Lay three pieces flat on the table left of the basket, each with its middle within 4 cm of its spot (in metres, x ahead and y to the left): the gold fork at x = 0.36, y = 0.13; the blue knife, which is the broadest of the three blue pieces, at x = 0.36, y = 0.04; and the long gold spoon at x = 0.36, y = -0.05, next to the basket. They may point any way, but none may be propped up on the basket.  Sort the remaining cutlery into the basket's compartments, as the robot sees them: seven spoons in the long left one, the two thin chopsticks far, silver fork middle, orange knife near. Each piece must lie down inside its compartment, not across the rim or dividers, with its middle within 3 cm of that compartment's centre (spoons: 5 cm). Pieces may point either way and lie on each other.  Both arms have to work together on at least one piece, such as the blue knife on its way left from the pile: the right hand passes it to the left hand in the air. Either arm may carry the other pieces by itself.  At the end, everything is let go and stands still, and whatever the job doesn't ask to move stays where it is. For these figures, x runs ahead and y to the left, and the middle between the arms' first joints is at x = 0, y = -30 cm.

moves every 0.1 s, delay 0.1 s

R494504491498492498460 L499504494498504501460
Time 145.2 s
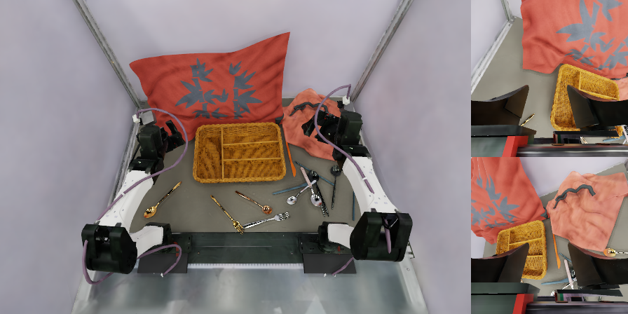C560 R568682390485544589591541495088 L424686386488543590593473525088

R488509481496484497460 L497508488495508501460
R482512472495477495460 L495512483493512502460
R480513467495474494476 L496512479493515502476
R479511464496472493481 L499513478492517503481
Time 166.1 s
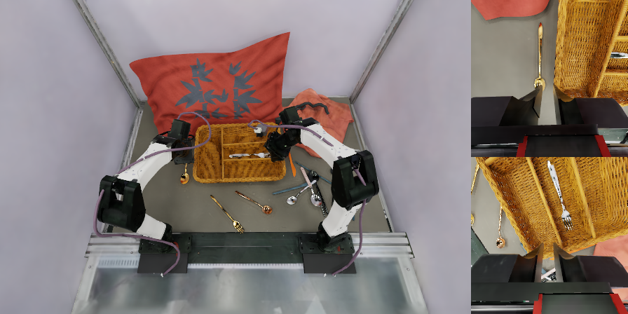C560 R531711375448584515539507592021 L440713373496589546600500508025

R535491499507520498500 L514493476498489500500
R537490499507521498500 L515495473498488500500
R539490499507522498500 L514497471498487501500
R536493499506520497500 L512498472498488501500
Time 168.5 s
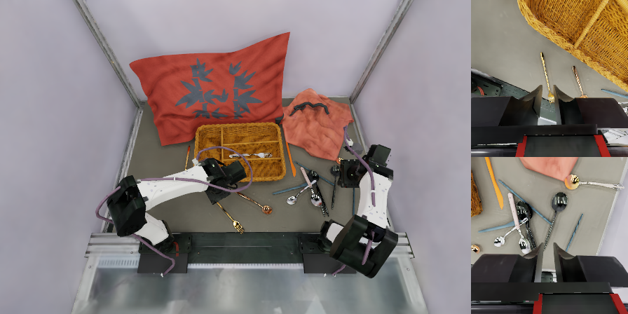C560 R596712346496587549600505501021 L473715333481593531584499554025

R535507488500513495500 L509502483499492501500
R532506493501510495500 L509503484498492501500
R528506497501507495500 L507502486498493501500
R526507498501506495500 L505502488498494502500
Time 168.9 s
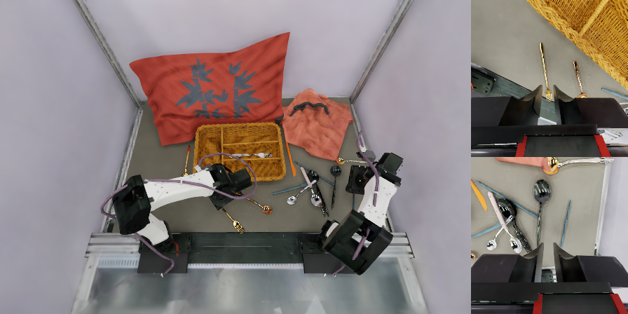C560 R605715340503588548599505484021 L477718328480594529580498560025

R523506499501505495500 L504500489498495502500
R520504500502503494500 L503499490498496502500
R519503502502502494500 L502498491498496502500
R519502502501502494500 L502498492498497502500
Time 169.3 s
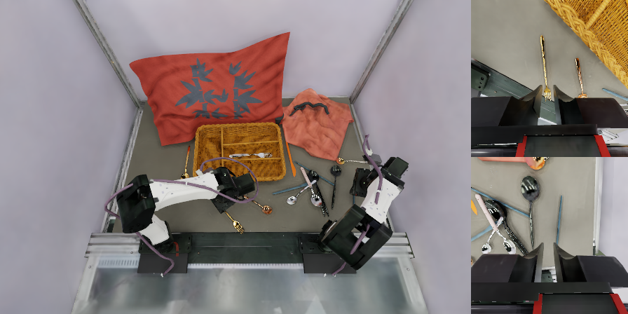C560 R608717338506588547597505478021 L478719326480594528578498562025

R519502502501502495500 L502498492498497502500
R519503501501503495500 L502498492498498502500
R517502501501502495500 L501497493499498502500
R514500502501501495500 L500496494499499502500
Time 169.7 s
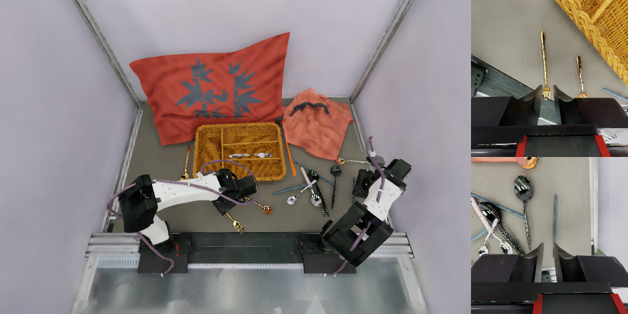C560 R611719337508588547596505474021 L480720324479594527577498564025

R511499503501499495500 L499496495499499503500
R510499504501499495500 L499496496499499503500
R510499504501499495500 L498496497499500503500
R510499504501499495500 L498495497498500503500
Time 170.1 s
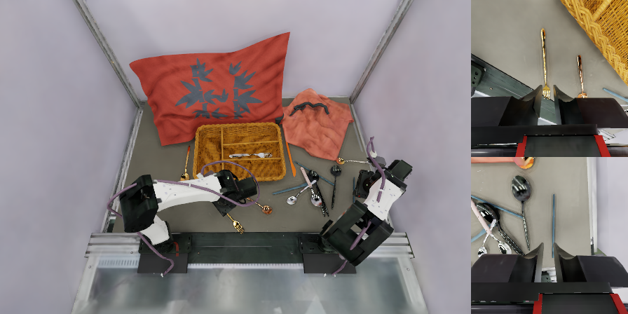C560 R611719337508588547596505474021 L480721324479594527576498565025

R509499503501499495500 L497496497499500503500
R507500501500500496500 L497497497
R505500500 L496500497
R503500499 L497500499
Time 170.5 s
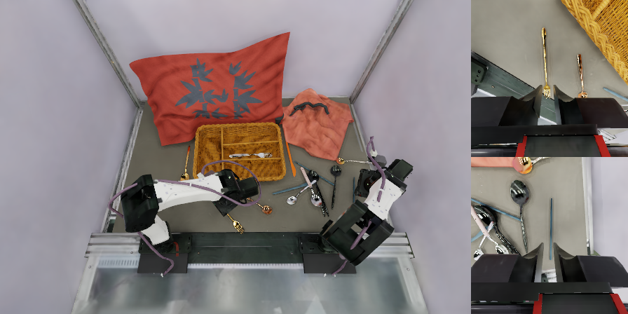C560 R613719339511587548597502475021 L480719323478594526576500565025

R502500498
hold
hold
hold
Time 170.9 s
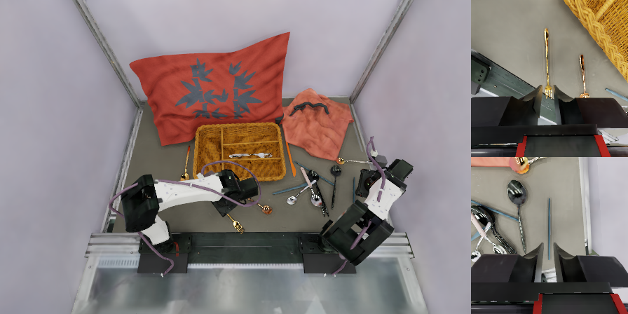C560 R614719338512587548597500475021 L479719323476594526576501565025

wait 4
R500513500 L499511502
R500524500 L498521502500498499500
R501531500 L497528502
R503521502 L495525500
R507513506503501498500 L497523501
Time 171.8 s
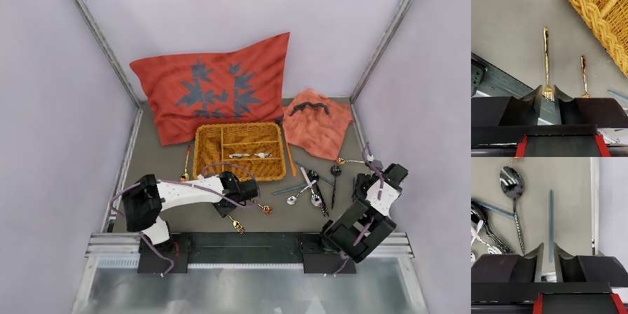C560 R612726336510589545597502474021 L479723323476594526576501565025

R508509508504500497500 L499521501
R506510506503500498500 L498521500
R503511504 L497520500
R504508505 L498517500
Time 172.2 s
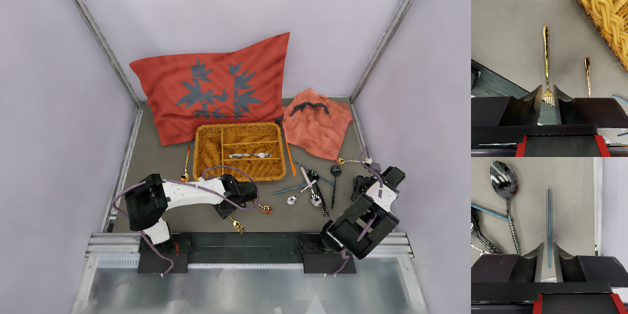C560 R613730337511588546596502474021 L479728323477594526576501565025

R504507505502500498500 L497514500
R503506505 L496515500
R502506504 L495515500
R502504504 L495514499
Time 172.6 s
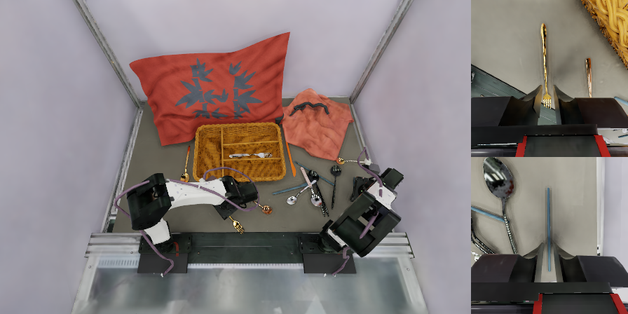C560 R614733337512588546596501474021 L480731323478594526576500565025

R502504504 L495513499
R502504504 L495512499
R501503503 L494510499
R501502503 L494509499
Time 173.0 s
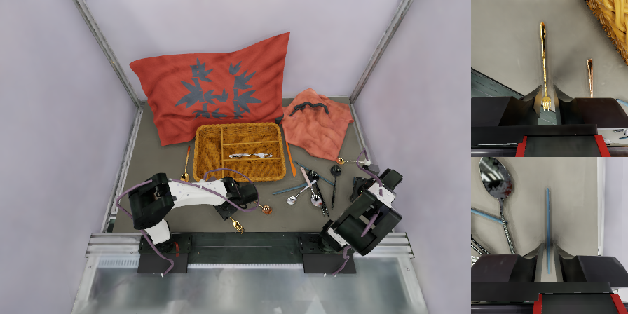C560 R614734337512588547596501474021 L480732323478594526576500565025

R500502502 L494508499
R500501502 L494508499
R499502502 L493507499
R499501502 L494506499
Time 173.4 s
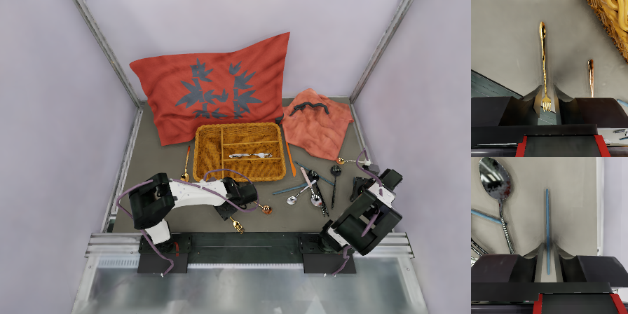C560 R614734337513587547596500474021 L480733323478594526576500565025

R499502501 L497503499
hold
hold
R498501500
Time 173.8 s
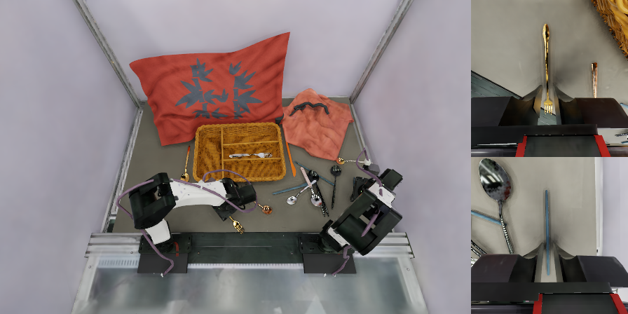C560 R615734338513587547596500474021 L479734323477594526575500566025

R498501500
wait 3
R499500499
R499500499500500501479 L500500500500500500474
R499500499500500501479 L500500500500500500474
R498500499500500501487 L500500500500500500484
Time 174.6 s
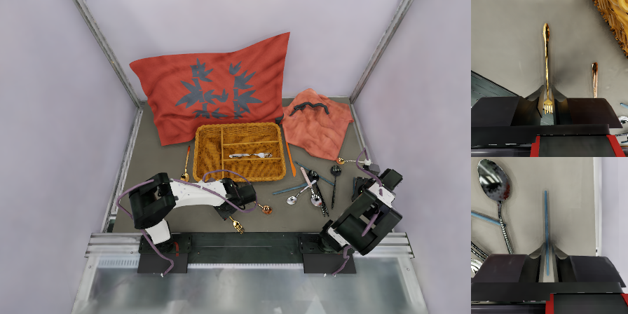C560 R615734338514587547596499473005 L479735323477594525575501566003

R497500499
R497500499
R497500499
R497484499 L499484500
R497467499 L500468500
R497451499 L500452500
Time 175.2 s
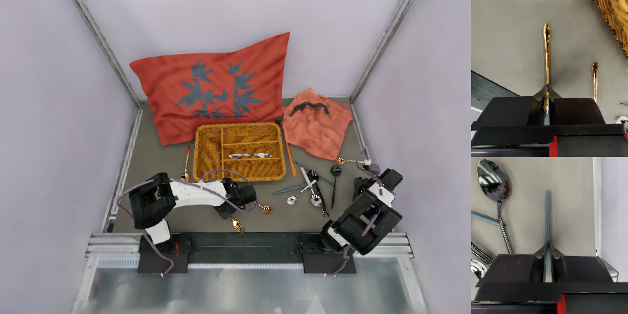C560 R614734337512588546596501473005 L477734322475594525575502566003

R502437503 L503438501
R503433505503500499496 L502434501
R500436501 L496436498
R496455498 L493455497
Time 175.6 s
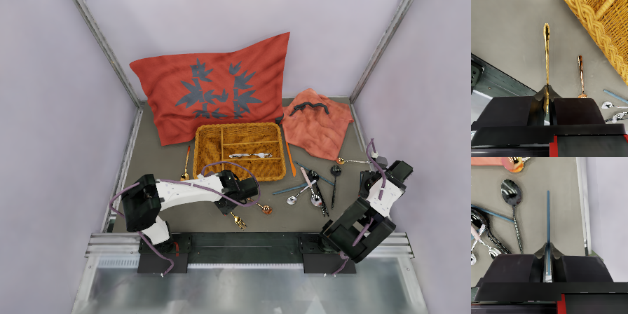C560 R616717338514587547596499473005 L481718324479594526575499566003

R495471497 L492472496
R494484497 L492485496
R497487499 L495488498
R500485503503499498496 L498489499
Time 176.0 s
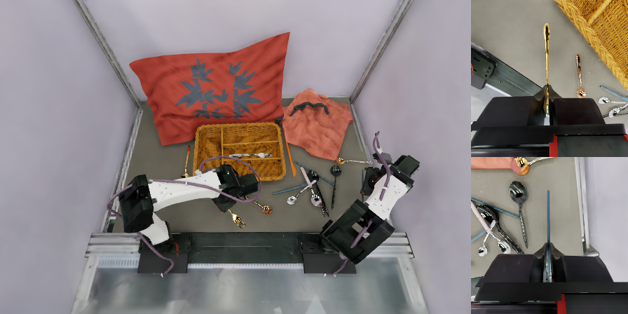C560 R614714337511589545596502473005 L479713323476594525575502566003

R502484505504499497496 L500489500
R503485505504499497496 L502489500
R503488505504499497496 L503491501
R501494503 L502495501
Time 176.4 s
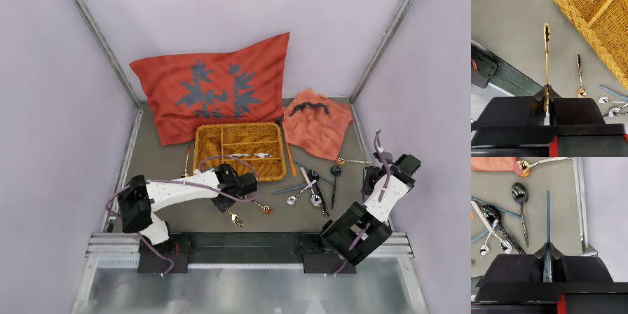C560 R614711337512588546596501473005 L478711323476594525575502566003

hold
hold
hold
hold
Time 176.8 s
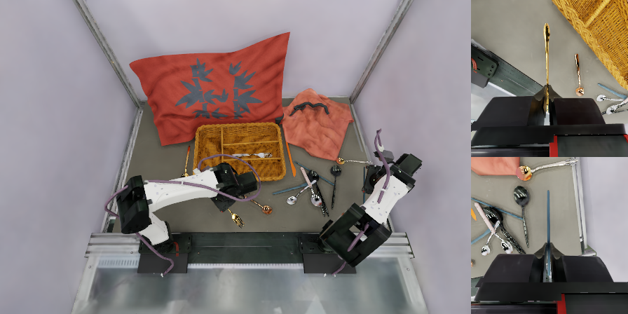C560 R614710338512587548597501474005 L478710323477594525575501566003

R488501509499494499496 L488501509500503500497
R476501518499488499496 L476502517500506500497
R469501522499485498496 L468502521500508501497
R467501523499484497496 L462504523500511501497
R469502521499486497496 L464506524500514502497
R471502520499488497496 L466508524501515502497
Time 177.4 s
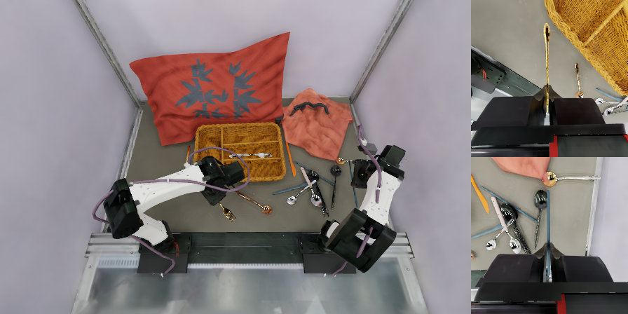C560 R602709346502587549600500496005 L467709330479595525576500565003

R471502523500488496496 L466507526501516502497
R472502525501487496496 L465507526501517502497
R474503526501488496496 L467507526501517502497
R474503528501487496496 L467507526501518502497
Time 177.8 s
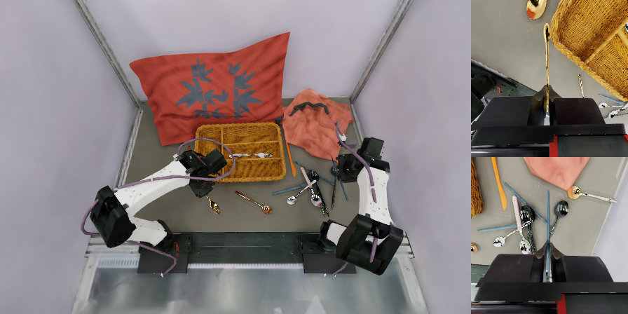C560 R592710351495587548599499513005 L457709336481595526580500560003

R473501530501487495496 L467508526501519502497
R474500530502488495496 L470508525501518501497
R473500531503487495496 L469508526500518501497
R472500532503487496496 L470507527500518500497
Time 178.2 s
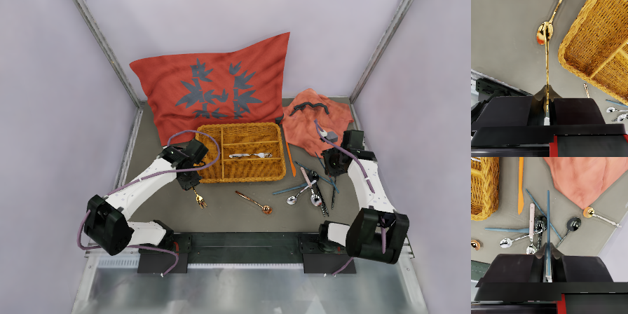C560 R580710360487588546594497533005 L444709344482594528586501551003

R473500531503487496496 L471508527501518500497
R471500532503486496496 L470508527501518500497
R470501532504485495496 L470508528501519500497
R471501531504485495496 L471508528501518500497
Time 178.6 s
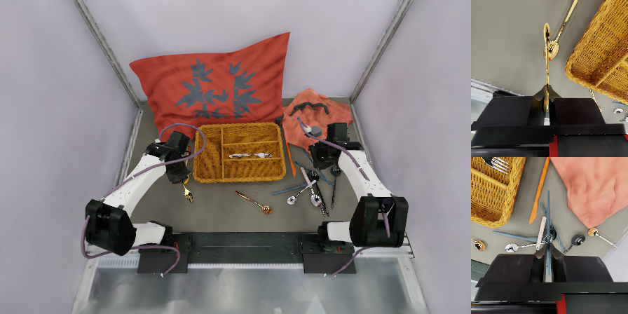C560 R569710367480588544588496548005 L433709350485595529590501544003

R470501532504483495496 L470508531501518500497
R470501533504483495496 L470507534502519500497
R471501532505483496496 L471504536504518499497
R468502531505482496496 L470500540505518499497
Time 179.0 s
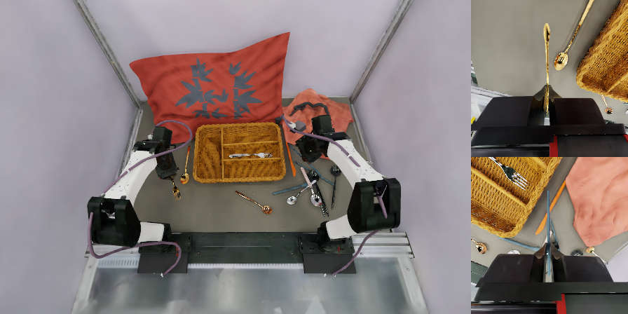C560 R559710376475588541578493562005 L421712355488596526594502535003

R466502530505481497496 L469499541506518499497
R466501530504481497496 L470500540506518500497
R463502531504480498496 L468501540506517500497
R463503530504480498496 L467501539505518500497
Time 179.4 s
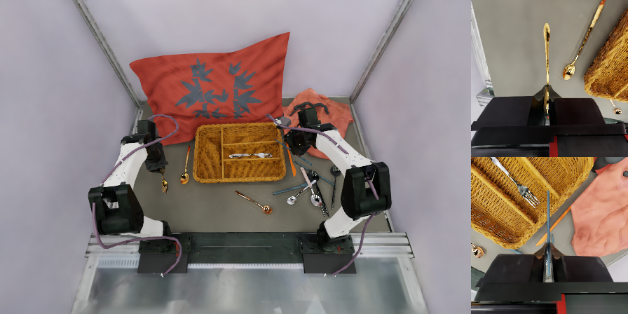C560 R549710384469587539566490575005 L411712363491596527597501526003

R465504526503481498496 L468501539505517500497
R463505525503480498496 L466501539506517500497
R463505524502479498496 L466502538506517500497
R464506522501480498496 L467502537506516500497
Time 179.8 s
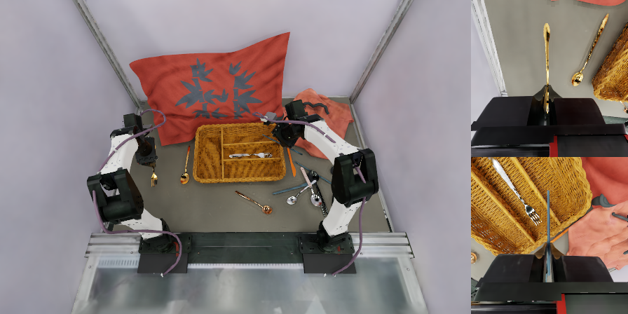C560 R539710393464586537553487584005 L402712370495596528599501517003

R463507521501479498496 L470507535505514500497
R463508519500479497496 L474513531505514500497
R465508518500479497496 L478516527504513500497
R464508518500479497496 L484525523505510500497
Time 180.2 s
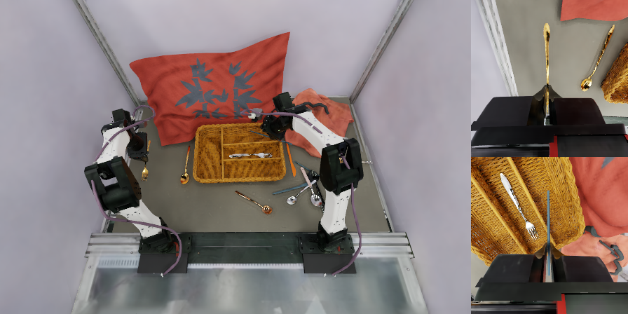C560 R526709403457585531534483592005 L392714377498596528600500508003

R464510517500478498496 L489531521506508501497
R466510515499479498496 L493534519506507501497
R465515514498479498496 L496541514505506500497
R465520513497478497496 L498545512504505500497
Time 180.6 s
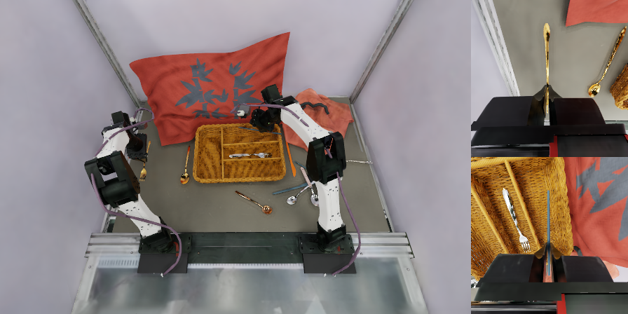C560 R516709411453584527519480596005 L390720379499595530600500504003

R471521508496481497496 L498540511504504500497
R481531500493486497496 L497529511505503500497
R492536491491491497496 L497519512506503500497
R497536489490494498496 L497514511505503500497
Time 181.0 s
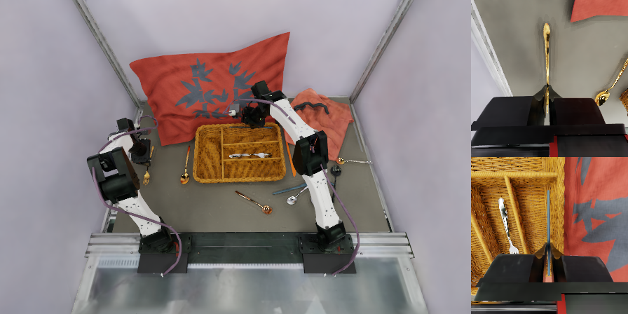C560 R507715416450585518503481598005 L389729380499596530600500503003

R497533492492495499496 L498514509504503500497
R496528495493496500496 L499515507503503500497
R497523497495497500496 L500515505503503499497
R498519497496498500496 L500515504502503499497
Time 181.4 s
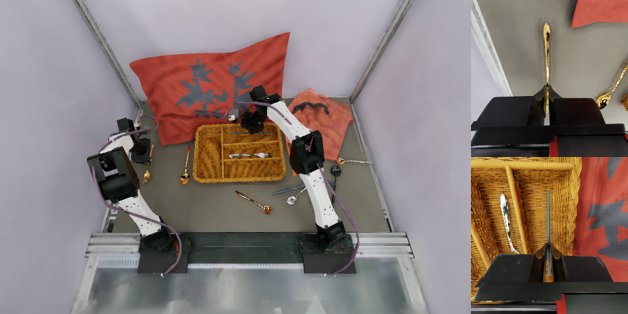C560 R506721415450586512500487599005 L389730381498595531600501503003

R499518497497498500496 L500514504502503499497
R499517497497498500496 L500513505502503499497
R500520497497498499496 L500514505502503499497
R500523497497499499496 L500514505502503499497
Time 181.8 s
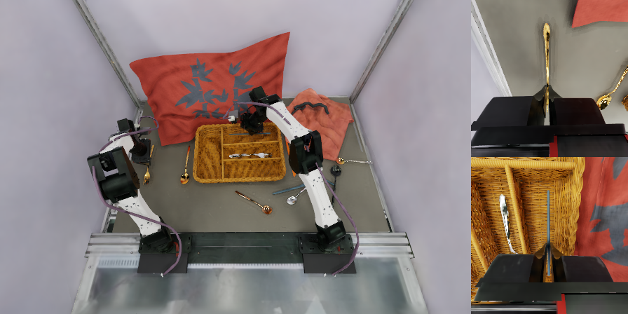C560 R506722415450586510499488599005 L389731381499595532600500503003

R500523498 L500512504502503499497
R500522497 L499509503502503500514
R501521497 L499507504503503500512
R501520496497499499496 L499506503502502500510
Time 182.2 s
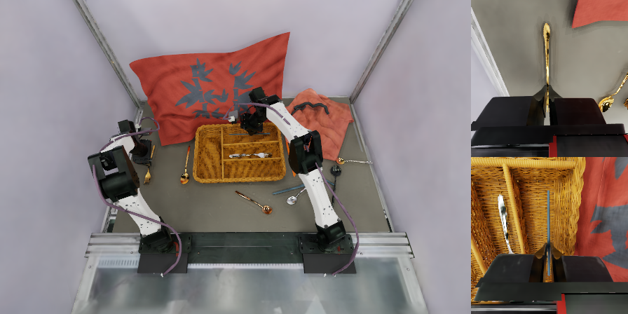C560 R506724415450586511499487599005 L389733381499595532600500501015

R501519496497499499496 L500504502
R501519495497499499496 L500502502
R501518495497499499496
R501515496497499499496
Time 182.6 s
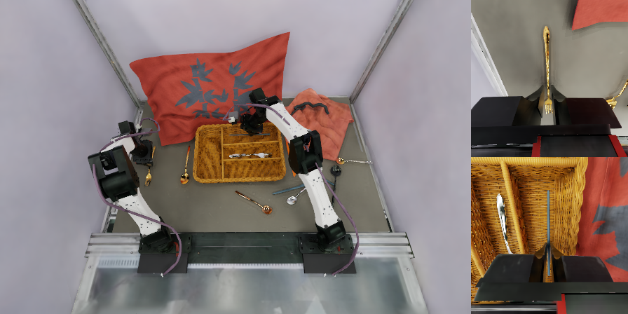C560 R506725415450586510499488599005 L389734382500594534600500500015

R500509498
R500505500
hold
hold
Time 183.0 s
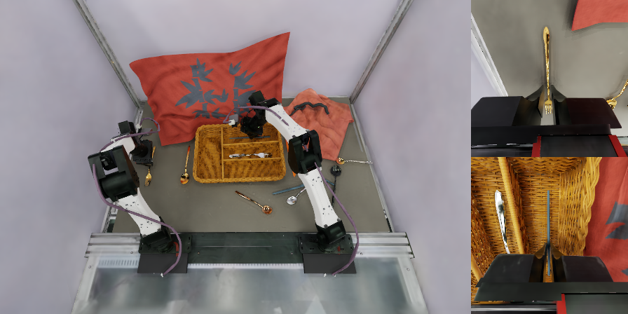C560 R506729414451587508498490600005 L389734382500594534600500500015

hold
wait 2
R500499500500500500514
R500499500500500500511
R500499500500500500510
